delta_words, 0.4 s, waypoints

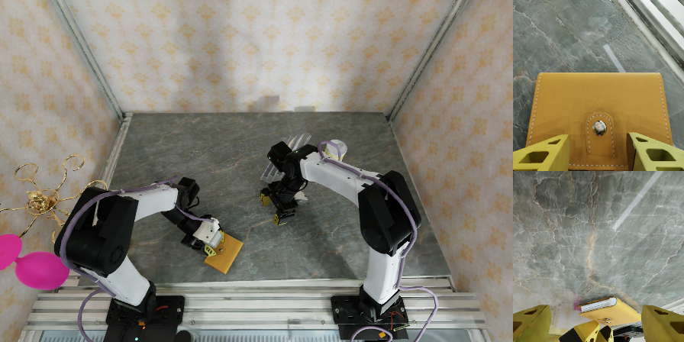R 56 764 362, -37 90 -22, 48 -2 -87, 57. L -103 799 265, 63 70 -35, -47 -1 -88, 32. Camera 829, 2 83 56, 100 -2 0

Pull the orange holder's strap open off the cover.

R away 1 tipaway 0 close 1 L right 3 down 8 near 3 tipaway 0 close 1
